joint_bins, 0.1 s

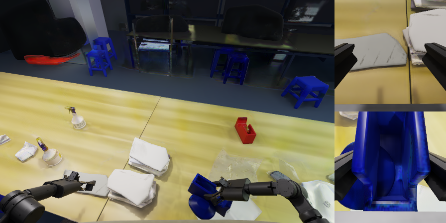R joints -95 68 84 -93 57 66 -54, 454 -200 152, 30 58 -76, 80 -58 -13, 65. L joints -72 -71 109 -119 -3 60 -12, 493 406 188, 57 -15 -81, -26 -97 0, 78. Torso joints 355. Base. Camera 118 1 962, 76 0 -66, -1 -100 -1

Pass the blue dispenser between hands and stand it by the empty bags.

141 124 112 135 135 134 112 82 128 128 128 128 128 128 128 255 128 128 128 128
